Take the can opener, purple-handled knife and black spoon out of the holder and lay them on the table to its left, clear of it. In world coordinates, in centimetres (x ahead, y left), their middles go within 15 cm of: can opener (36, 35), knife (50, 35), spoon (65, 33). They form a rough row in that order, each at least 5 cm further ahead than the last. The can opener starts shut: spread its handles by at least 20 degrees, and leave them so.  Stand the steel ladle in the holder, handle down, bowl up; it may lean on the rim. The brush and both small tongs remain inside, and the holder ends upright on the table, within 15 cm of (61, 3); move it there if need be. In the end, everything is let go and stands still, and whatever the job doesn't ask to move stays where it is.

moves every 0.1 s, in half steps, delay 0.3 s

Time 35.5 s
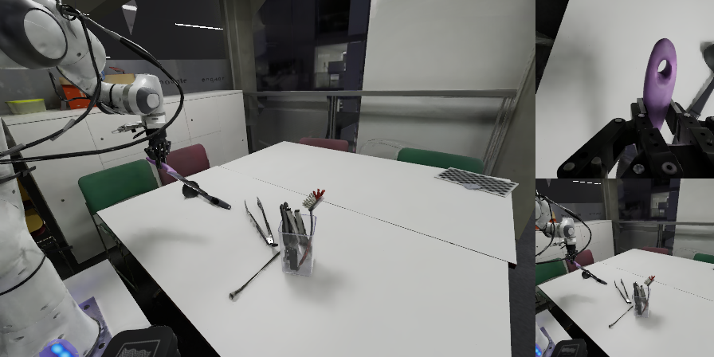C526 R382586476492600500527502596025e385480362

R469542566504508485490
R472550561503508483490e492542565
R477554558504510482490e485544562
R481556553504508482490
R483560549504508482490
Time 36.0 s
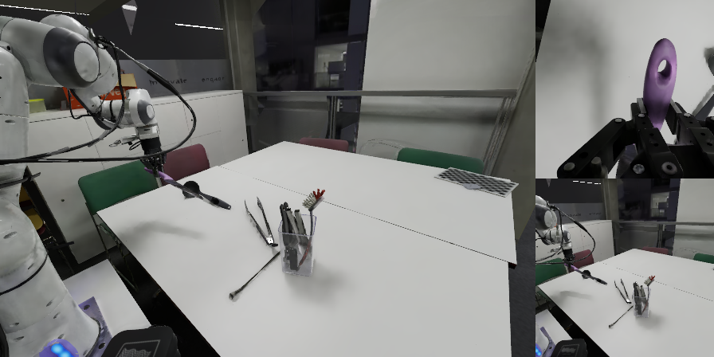C526 R374599482502600496530503595025e387487374

R486562546504508482490
R489566547504508482490
R491542546507506485490
R489542547507506485490
R491544546507506485490
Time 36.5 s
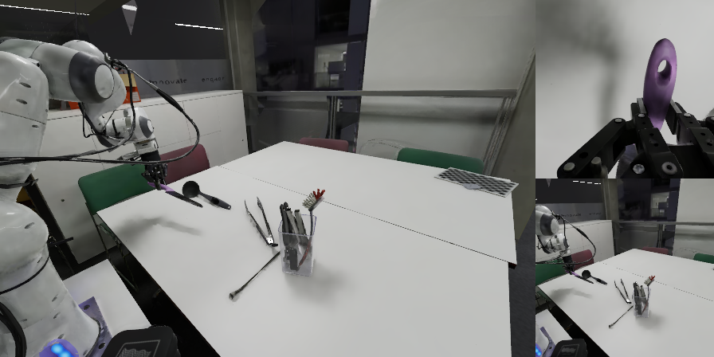C526 R372615483513599491533504594025e385495385

R490554544506508484490
R490534541506506488490
R490536541506506491490
R490532541507504493490
R493528542507504493490
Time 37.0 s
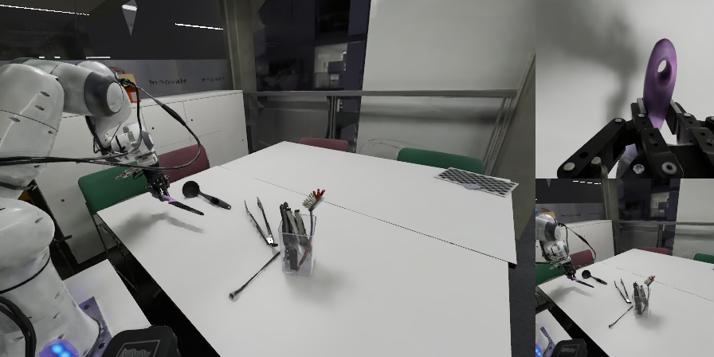C526 R372630484522597488536503593025e383504393

R492520540508504494490
R490514541509504496490
R490506541510502497490
R490500541512502499490
R490496541512502499490
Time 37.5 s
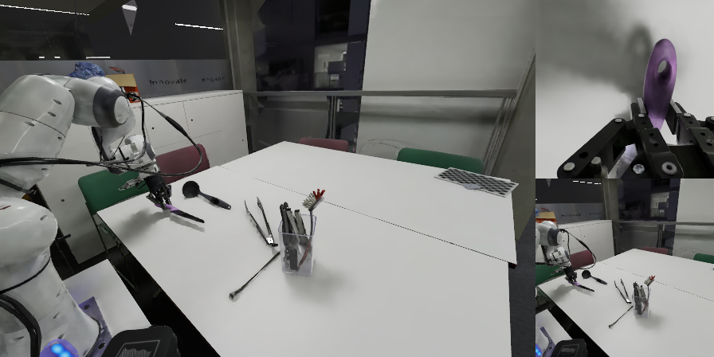C526 R372642484526595485538504592025e382511399

R488494543512502499490
R488494543513500501490
R486494542513500501490
R487494541513500501490e486506505
R487492541513502501523
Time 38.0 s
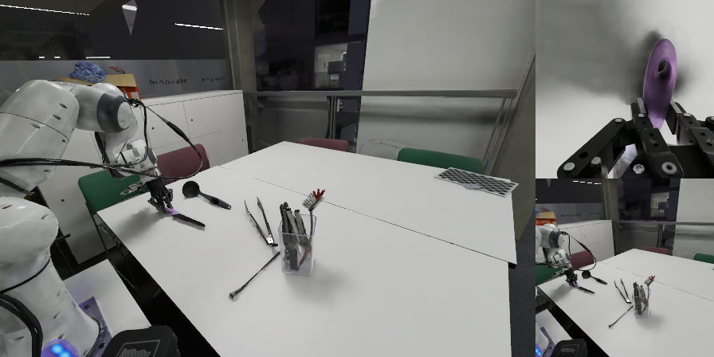C526 R372647484527595484538504592025e381514401

R486492539513502501523
R485492538511502502523
R484490536512502504516
R485488535511502505507
R485486535511502505500
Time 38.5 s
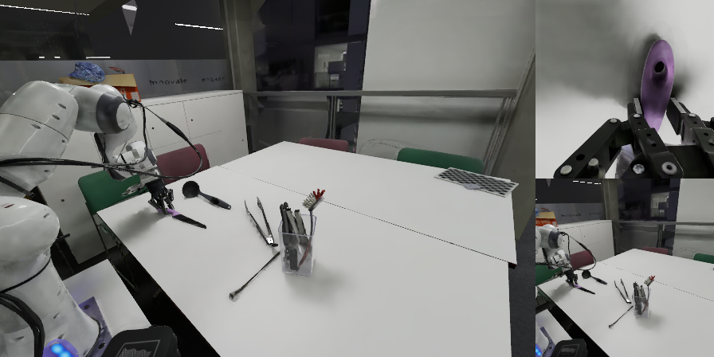C526 R373647485529595485538503593037e380515401

R486486529510502503500
R489486520507502503500
R491490511
R495494503
R497496500
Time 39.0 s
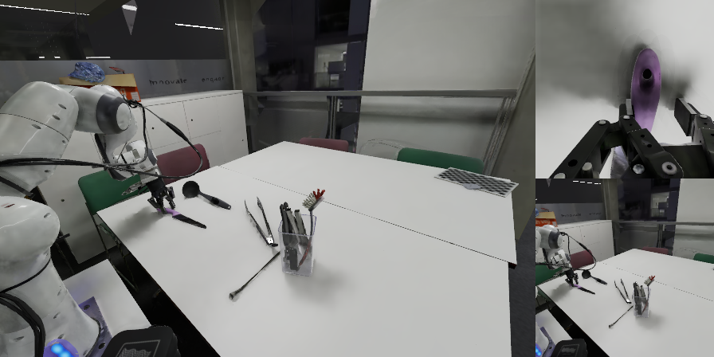C526 R372647489527596489538500592048e380516401

R498498497
R499498496
R499498496
R499498496
R499498496
R499498496
R500498497
R502498496
R502498496
R515452490
R529408482
R555386461500500503522
R578380440496500505522
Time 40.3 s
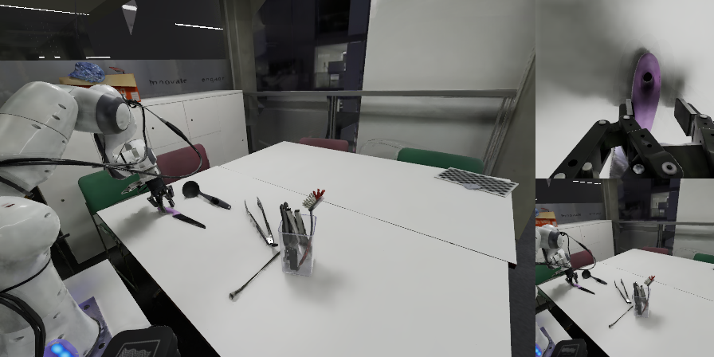C526 R371646490527596490539498592048e380515401

R588404423496498508519
R589430415496498508509
R581452413496498508500
R554470435499496506500
R548474439500496507500
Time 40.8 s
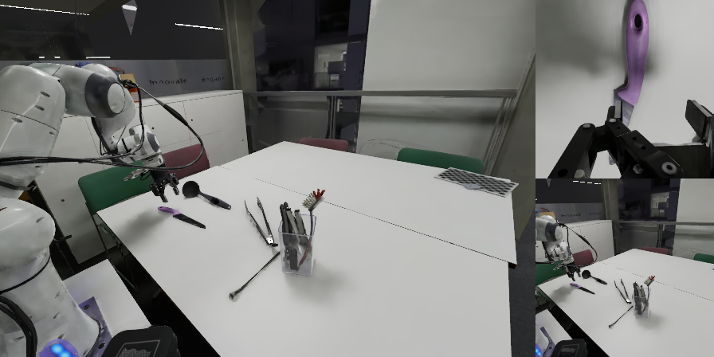C526 R381629486523597491541499591070e384503393

R549470441501496509500
R559466438501496509500
R552468449503496508500
R556466448503496508500
R556466443501496509500
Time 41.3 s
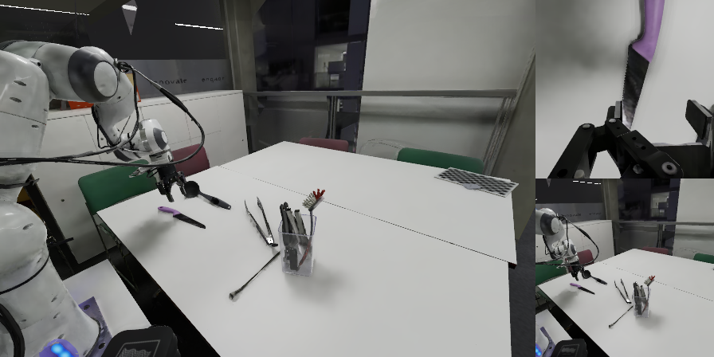C526 R393624475518598489543502590069e389494383

R562462439501496509500
R551468451502496506500
R553466450502496506500
R553466447503496508500
R560464443503496510500
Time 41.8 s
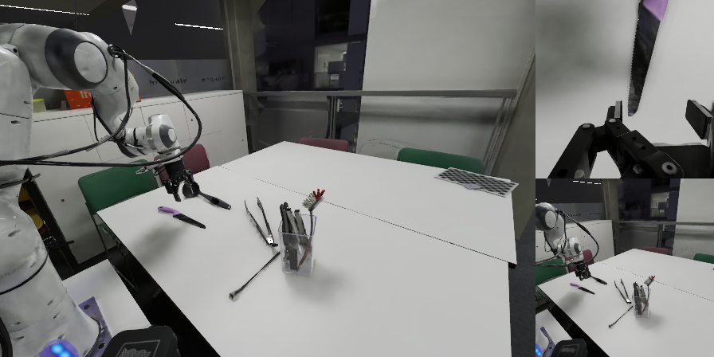C526 R405619466513599489543504590069e392488374

R551470454503496508500
R554468452502496506500
R554466452503496508500
R559464446503496508500
R551468454502496506500
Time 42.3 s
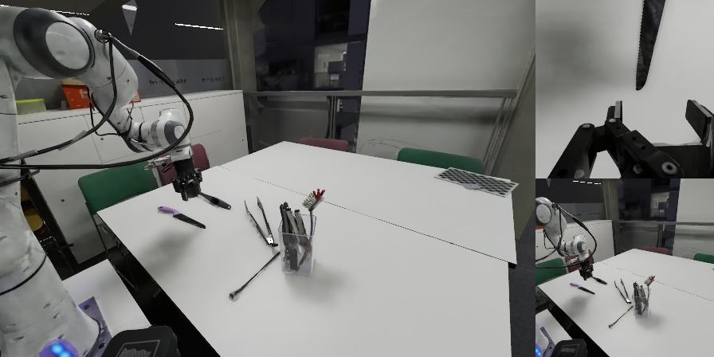C526 R416614457507599490544506589069e392483366

R556468451502496506500
R556466448502496506500
R564464442500496507500
R553468450499496506500
R555466446497498507500
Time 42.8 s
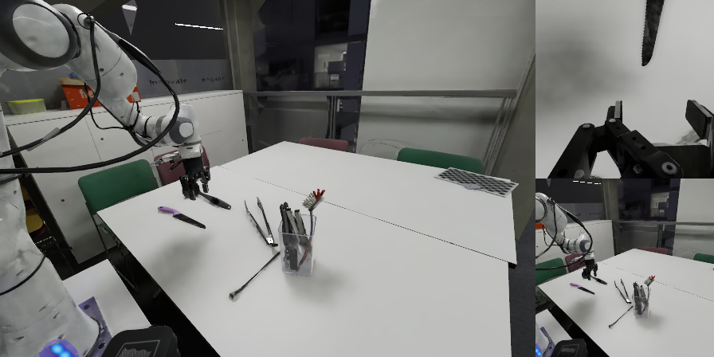C526 R426610449502600491545507589069e392480360

R557464445499498508500
R563462440500498510500
R553468450499496508500
R553466447499496508500
R553466447499496508500
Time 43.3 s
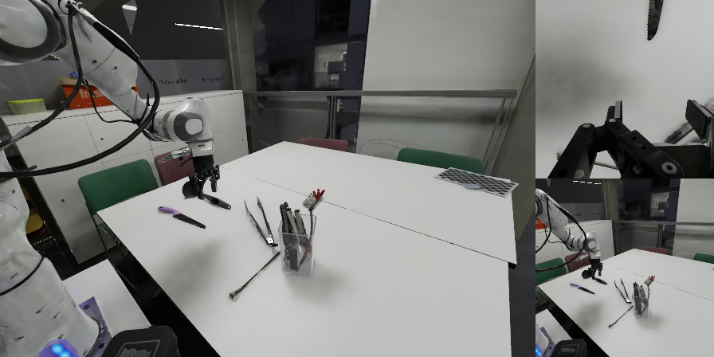C526 R438605441498600492545508589069e392478355

R561460444498496511500
R552464456499496508500
R558464457499496508500
R559462456500498510500
R566460451498498511500
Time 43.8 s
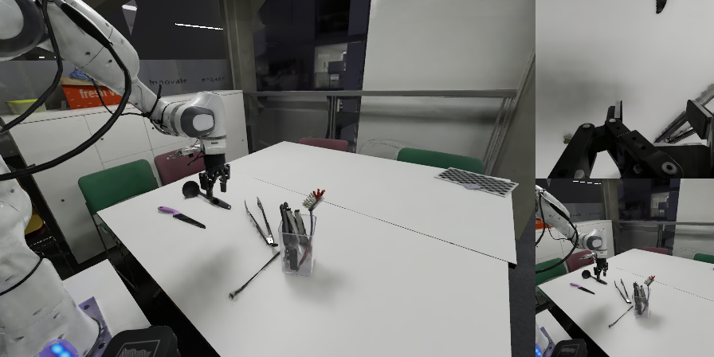C526 R449600431493599493546510588069e392477351

R555466461500498510500
R559464458500496510500
R560464457501496512500
R570462453499496513500
R558470464500498510500
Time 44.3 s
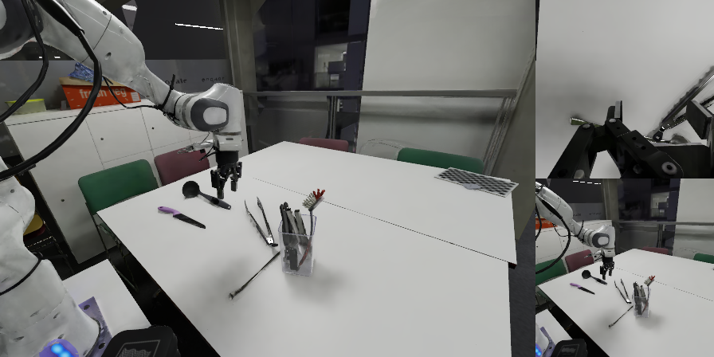C526 R460595422488599493547511588069e393477348

R565472467499498513500
R570476470500498514500
R578476469499498516500
R592478471500498517500
R598482475501498519500
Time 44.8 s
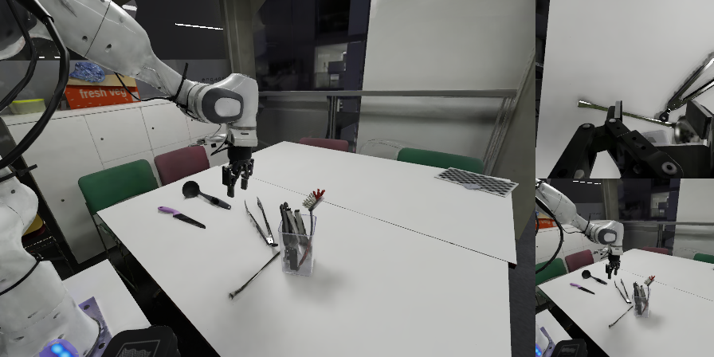C526 R470589414484598494547513587069e396477347

R604484480501498522500
R584490490500498517500
R586494498500498517500
R590496502501500519500
R596494503499500520500
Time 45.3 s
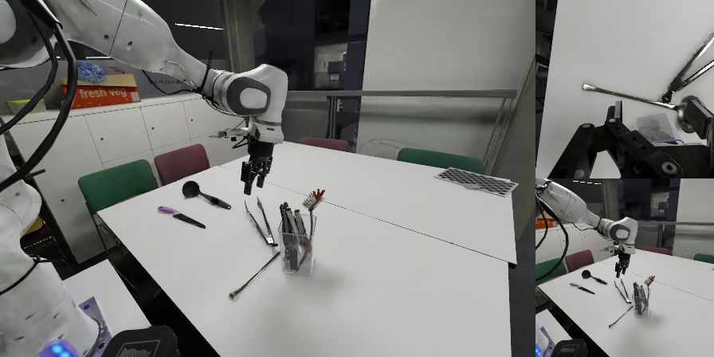C526 R484585407476597495547516587069e405481348

R587496502500500517500
R584500504502498516500
R574502504502498516500
R567500504500498514500
R560500504499498513500e566576531
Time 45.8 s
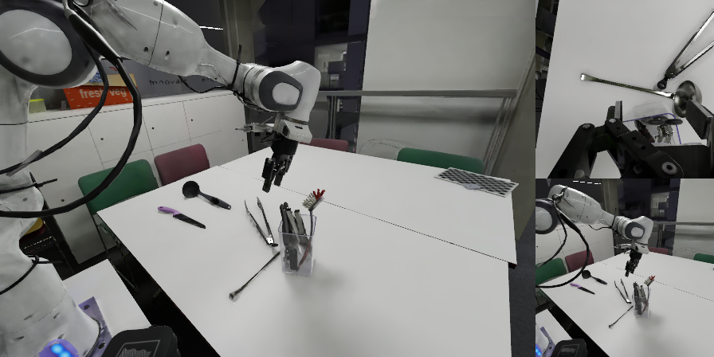C526 R498583406467594496547520586069e418489351

R554500503500498510500e557570528
R546502502499498508500
R540502504497498507500
R534502503497498507500
R531502502499498506500
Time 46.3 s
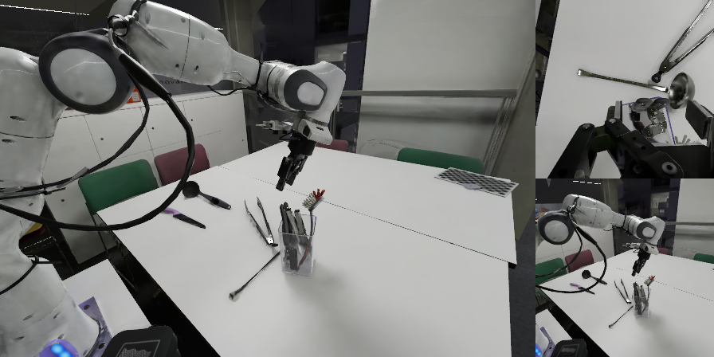C526 R507582406461592498546522586069e428499354

R530504501499498506500
R524504500
R519504499
R515504497
R512504496
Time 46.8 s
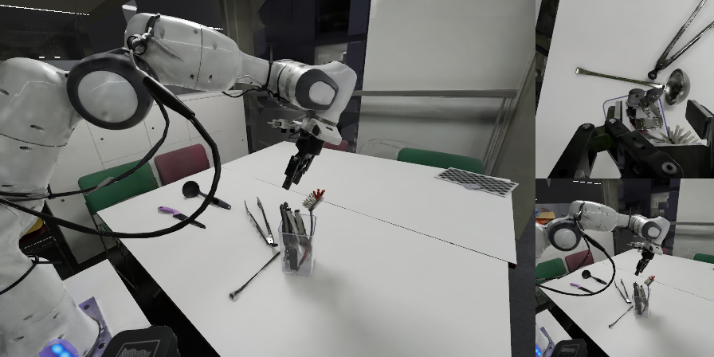C526 R511582406459591499546522586069e433505355

R509504496
R507504495
R507504495
R504504499
hold
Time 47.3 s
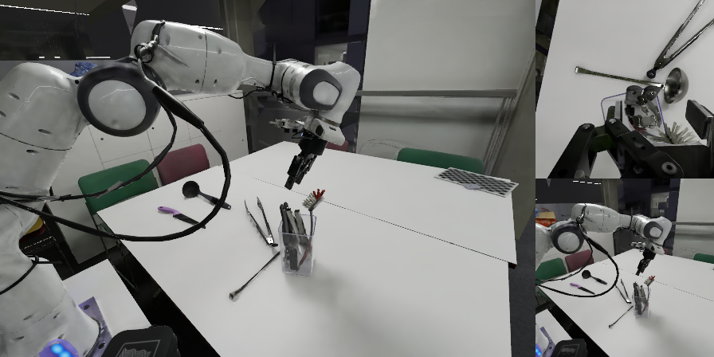C526 R513582406458591498546523586069e435508356

hold
hold
hold
R500498497
hold
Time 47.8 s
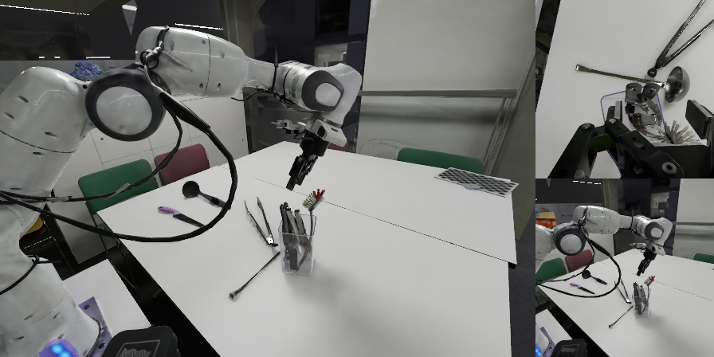C526 R513583406457590497545524586069e436510357

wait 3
R485526496
R474552494500502500500
R471562494
R465566493
R464554494
R465542495
R470526496
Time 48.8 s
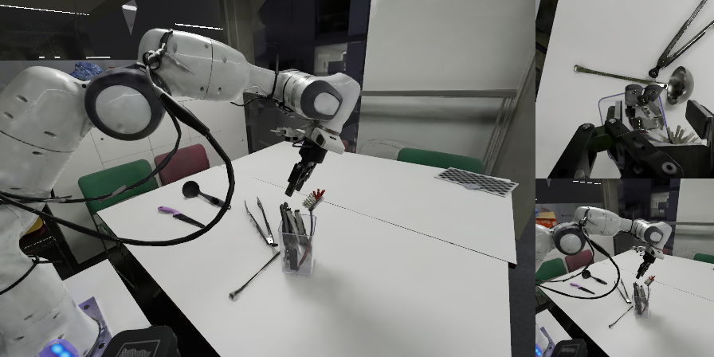C526 R512589406456590497545525586069e436509357

R473520497
R476516497
R477516499
R477516499
R478516501
